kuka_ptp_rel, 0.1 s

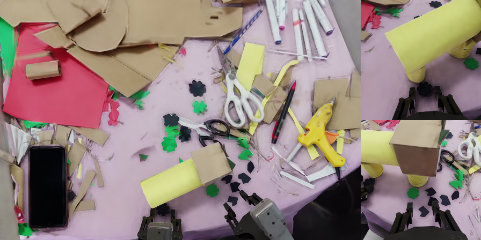R joints -59 16 -21 -120 -7 6 -6, 194 -77 54, 75 34 -57, 41 -91 0, 34. L joints 55 11 24 -114 7 5 12, 205 75 15, 78 -24 -58, -29 -96 0, 35. Camera 172 45 1039, 21 -5 -98, -22 -97 0

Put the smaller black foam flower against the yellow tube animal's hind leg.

R: GRIP(33.5)
L: PTP_REL {A1 2.01, A2 0.72, A3 0.09, A4 -1.75, A5 0.39, A6 -0.31, A7 0.47}
L: GRIP(33.3)
